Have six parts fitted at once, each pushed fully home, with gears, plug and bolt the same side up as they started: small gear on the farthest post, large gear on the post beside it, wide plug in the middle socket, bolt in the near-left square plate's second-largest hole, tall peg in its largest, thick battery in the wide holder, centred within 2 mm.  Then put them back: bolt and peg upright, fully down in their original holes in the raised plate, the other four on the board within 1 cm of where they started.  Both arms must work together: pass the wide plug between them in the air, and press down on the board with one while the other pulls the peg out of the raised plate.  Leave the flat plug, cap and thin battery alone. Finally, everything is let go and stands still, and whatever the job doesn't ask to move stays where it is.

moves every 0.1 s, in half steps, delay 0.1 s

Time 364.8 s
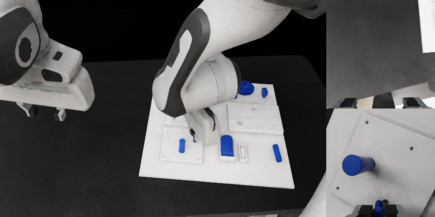C546 R520670388506598483466518592011e543527331 L442617358500600500598500482042e437513250

R504510502
R504510502
R504512502
R504512500
R504512500
R504512500
R504512500
R502512500
R502512500
R502512500
R502512500
R502512502
R502512504
R500512506
R499512508
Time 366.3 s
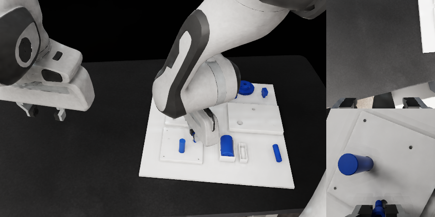C546 R520671389506599484466517592011e542528332 L442617358500600500598500482042e437513250

R497512508
R497512508
R498512506
R498510506
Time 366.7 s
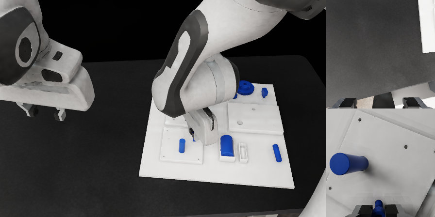C546 R520672390506598484466517592011e542528333 L442617358500600500598500482042e437513250

R497506510
R497504512500500502490
R497506512502500502490
R497506512506500502490
R497506510510500505490
R497508508515500507490
R498508506519500508490
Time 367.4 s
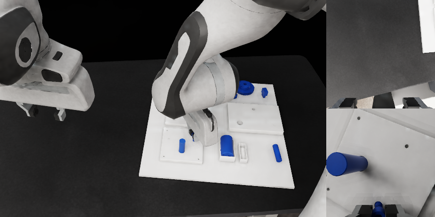C546 R520672390506599485466516593011e542529333 L442617358500600500598500482042e437513250

R498508504521500510490
R500508502519498508490
R500508502515498507490
R500508500514498505490
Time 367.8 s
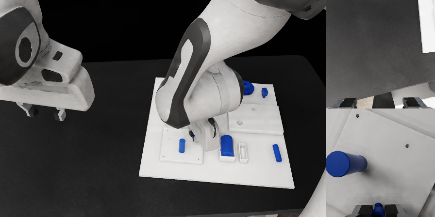C546 R520673390502600493465507594011e542528333 L442617358500600500598500482042e437513250

R500508498512500505490
R502508496510500505490
R502510494510500505490
R502510494506500502490
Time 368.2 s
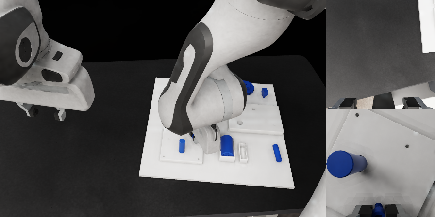C546 R520673390500600498465502594011e542528332 L442617358500600500598500482042e437513250

R502510494
R502510494
R502510494
R502510494
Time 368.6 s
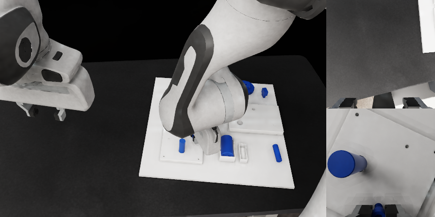C546 R520673390500600500465500594011e542528332 L442617358500600500598500482042e437513250

R502510494
R502510494
R502510494
R502504496
R500496500
R500496500502500500515
R500496500502500500515
R500496500502500500515
hold
R502498498
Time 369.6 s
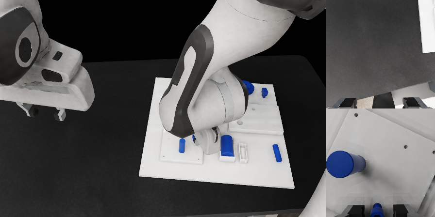C546 R520673390500600500465500594026e543528332 L442617358500600500598500482042e437513250

R502498498
R502498496
R502480494
R503464492
R505438492
R507412492498502500500
R516408499498516500500
R526412506498532500500
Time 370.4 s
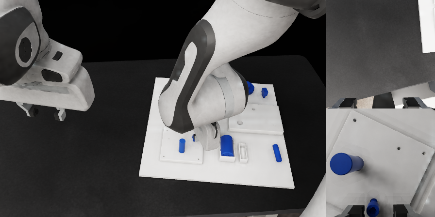C546 R519667391500600501467499594026e544525329 L442617358500600500598500482042e437513250

R537436513498544502500
R543460515498550502500
R543478519498552502500
R540486523496554504500
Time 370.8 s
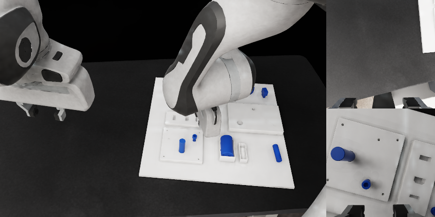C546 R525660395501600502489498599026e546522324 L442617358500600500598500482042e437513250

R534488529496556504500
R531488535496556504500
R529492538496556504523
R529496540496556504523
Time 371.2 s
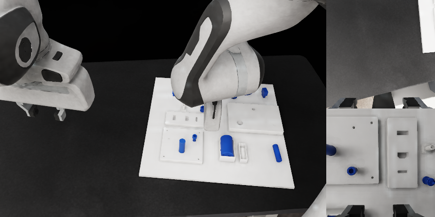C546 R531659400501600502517497598036e547522325 L442617358500600500598500482042e437513250

R529500540496556504513
R527504540496554504500
R527504540496554504500
R525504540496554504500
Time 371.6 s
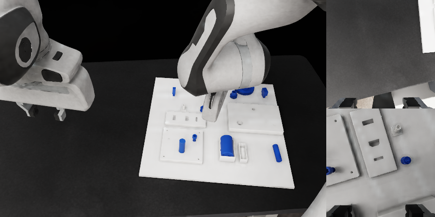C546 R537658406502600502547497588049e547523327 L442617358500600500598500482042e437513250

R525504542496556504500
R523502542496556506500
R523502542496556506500
R523502542496554506500
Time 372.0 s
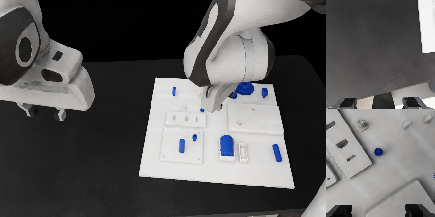C546 R542658411502600502567497574049e547525330 L442617358500600500598500482042e437513250

R523502542496554504500
R523502542496554504500
R521502542496556506500
R521502542496556506500
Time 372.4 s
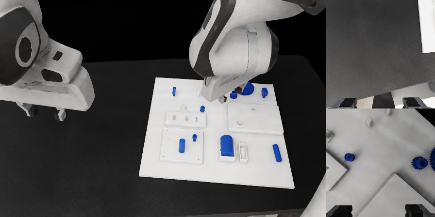C546 R547658417502600502585497553049e547527332 L442617358500600500598500482042e437513250

R521502544498556506500
R523502544498554506500
R523504544498554506500
R521504542496554506500
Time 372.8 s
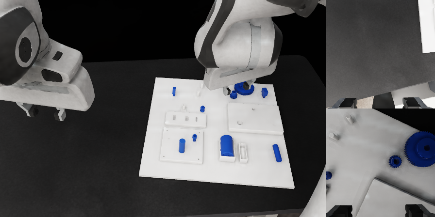C546 R553658422503600502596497527049e547529335 L442617358500600500598500482042e437513250

R521502544496554506500
R521502544498554506500
R521502546498554506500
R521502544498556506500
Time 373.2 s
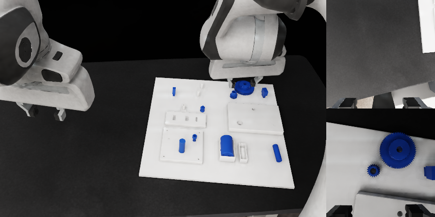C546 R559658429503600501600497496049e546533339 L442617358500600500598500482042e437513250

R519504544498554506500
R517506541498548506500
R509508535498538506500
R504512530498528506500
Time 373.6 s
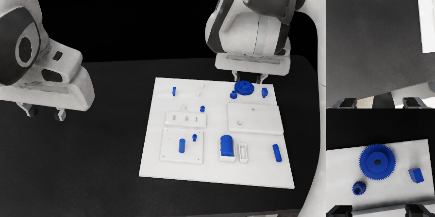C546 R563659433504600501597497475049e546535341 L442617358500600500598500482042e437513250

R496516524497518508500
R492516521497514508500
R492516519497512508500
R495516518497510508500
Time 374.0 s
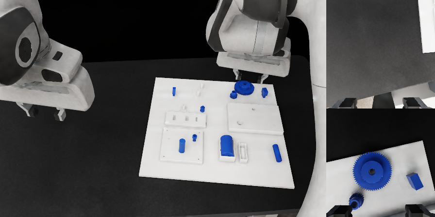C546 R563661436504600501594496467049e545538344 L442617358500600500598500482042e437513250

R497516518497510508500
R497512516497508508500
R495506514497506508500
R493502510497504508500
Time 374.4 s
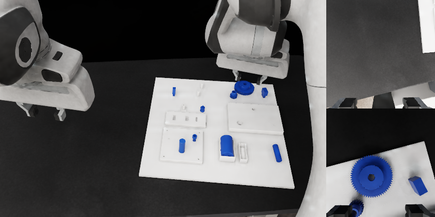C546 R564663437505600500594496465049e544540345 L442617358500600500598500482042e437513250

R493498508499504510500
R494498506499504510500
R494496506499504510500
R494498506497502508500
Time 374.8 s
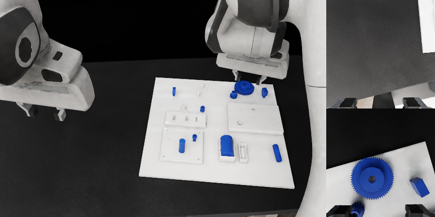C546 R564663437503600500593497463049e544541346 L442617358500600500598500482042e437513250

R496498504
R498500504
R498504502
R498504500
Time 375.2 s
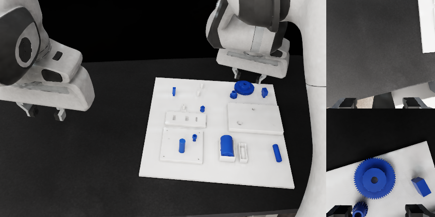C546 R563663438501600499593499462049e545541346 L442617358500600500598500482042e437513250

R498504498
hold
hold
hold
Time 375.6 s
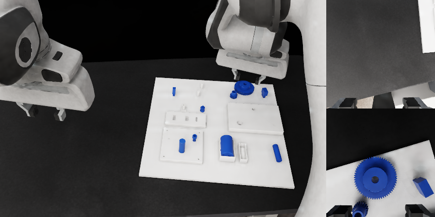C546 R563664438500600499593499463049e545542347 L442617358500600500598500482042e437513250

hold
R503514512
R504526520
R504530520
R506536523
R506534523
R504530522
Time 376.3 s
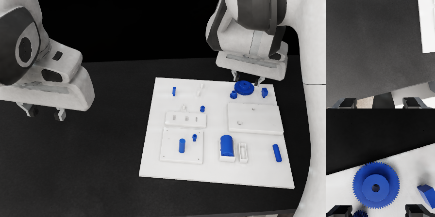C546 R564668441500600499593499463049e545545350 L442617358500600500598500482042e437513250

R504524520
R503520518
R501518514
R499518512
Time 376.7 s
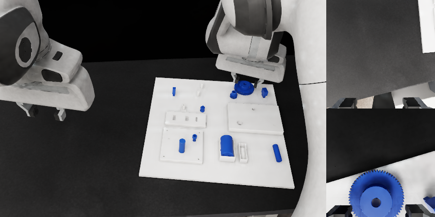C546 R564671442500600499593499463049e546548352 L442617358500600500598500482042e437513250

R499520510
R499514510
R501510508
R502504506
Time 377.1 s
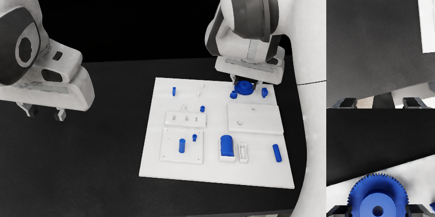C546 R564674443500600498593499463049e546550353 L442617358500600500598500482042e437513250

R502502506
R502500506
R500500504
hold
hold
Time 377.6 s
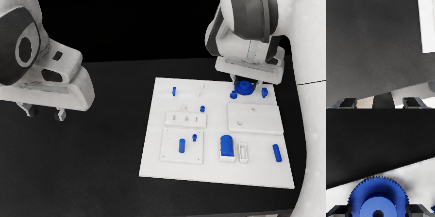C546 R564674444500600499593499463049e546550353 L442617358500600500598500482042e437513250

hold
hold
hold
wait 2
R500498500502500500460
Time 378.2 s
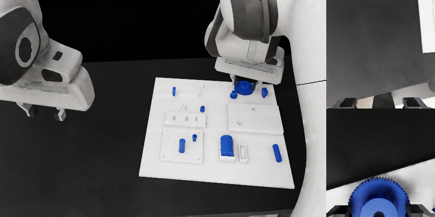C546 R564674444500600499593499463049e546550353 L442617358500600500598500482042e437513250

R500498500502500500460
R500500498500500500467
R500500496500500500468
R500500496500500500468
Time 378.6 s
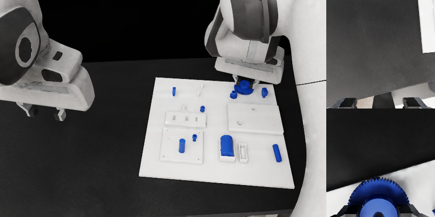C546 R564674444500600500593500463033e546550353 L442617358500600500598500482042e437513250

R500500496500500500468
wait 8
R500484494
R501468492
R501448492
R499426492
R479414484
R460410477
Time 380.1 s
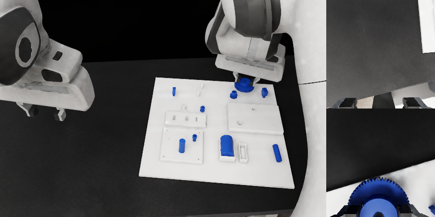C546 R564669445499600502593501463033e545547351 L442617358500600500598500482042e437513250

R435430465
R417452459494500496490
R413472457494502494490
R413484457495502492490
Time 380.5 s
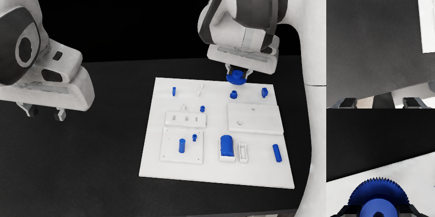C546 R552662441497600502593503464033e543542346 L442617358500600500598500482042e437513250

R417486461497504492490
R422486466499504492490
R428484468499504492490
R438482473498504494490
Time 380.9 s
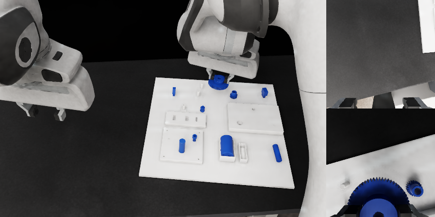C546 R539663437498600500593502465033e537540343 L442617358500600500598500482042e437513250

R448482476498504494490
R457482481500504494490
R467482483500504494490
R479488490500504494490
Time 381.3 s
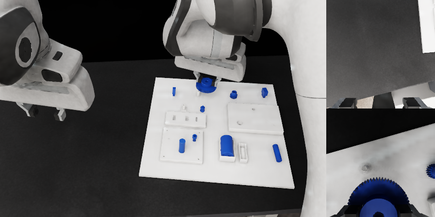C546 R531663434498600500593502465033e534540342 L442617358500600500598500482042e437513250

R486494495500504494490
R490498499500504494490
R492502501500504494490
R492506503500504494490
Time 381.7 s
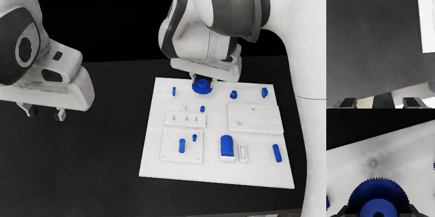C546 R528663434498600500593502465033e534540341 L442617358500600500598500482042e437513250

R492510505500504494490
R494512506500504494490
R495510508500504494490
R497506508500504494490
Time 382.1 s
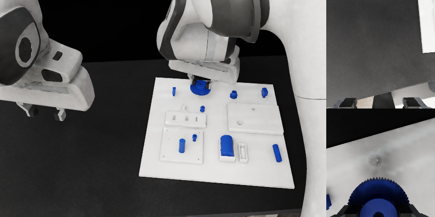C546 R527665433498600500594502465033e533540342 L442617358500600500598500482042e437513250

R499502508500504494490
R499500508500504494490
R499500508500504494490
R499500508498504494490
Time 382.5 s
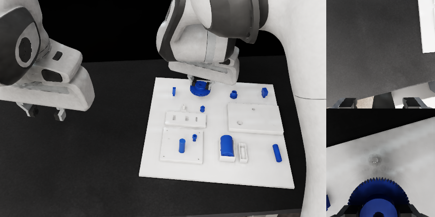C546 R528665433499600500593501464033e533540342 L442617358500600500598500482042e437513250

R499500508
R497500508
R498502506
hold
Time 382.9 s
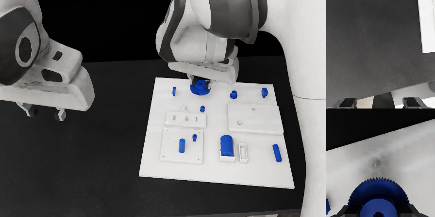C546 R527665434500600500593500463033e533541342 L442617358500600500598500482042e437513250

hold
hold
R504498498
R504496498
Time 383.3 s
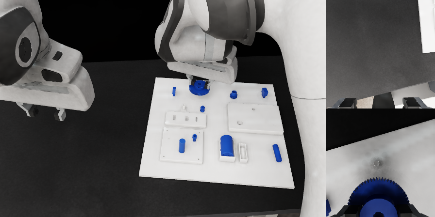C546 R527665434500600500593499463033e533541343 L442617358500600500598500482042e437513250

R502496498
hold
hold
hold
